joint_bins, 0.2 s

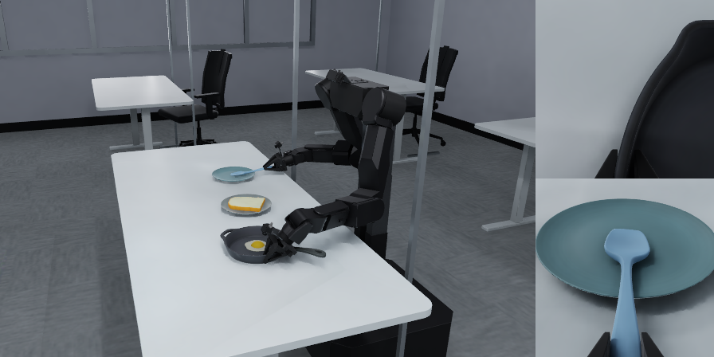R joints 28 3 -47 -102 -15 39 7, 235 -419 37, 96 -8 -26, -7 -100 3, 16. L joints 19 -15 21 73 23 -15 -60, 519 393 19, 67 -11 -73, 11 -96 24, 9. Camera 971 1696 796, -31 -89 -34, -94 33 0

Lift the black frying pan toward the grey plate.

127 128 127 125 125 128 127 0 129 128 127 129 128 127 127 0
